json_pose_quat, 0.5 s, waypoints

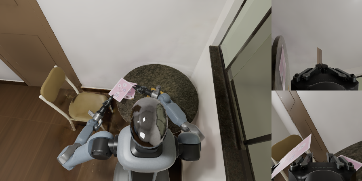R 591 76 119, 51 85 -14, 72 -51 -47, 36. L 496 257 114, 79 -54 30, -29 10 95, 3. Camera -180 35 1252, 54 2 -84, 2 -100 -1
{"right": {"position": [0.591, 0.076, 0.119], "rotation": [0.451, -0.728, -0.201, -0.476], "gripper": 0.036}, "left": {"position": [0.496, 0.257, 0.114], "rotation": [0.696, 0.536, 0.254, 0.404], "gripper": 0.003}}

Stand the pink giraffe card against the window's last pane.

{"right": {"position": [0.550, 0.059, 0.159], "rotation": [0.540, -0.682, -0.099, -0.483], "gripper": 0.037}, "left": {"position": [0.505, 0.239, 0.140], "rotation": [0.719, 0.481, 0.229, 0.446], "gripper": 0.000}}
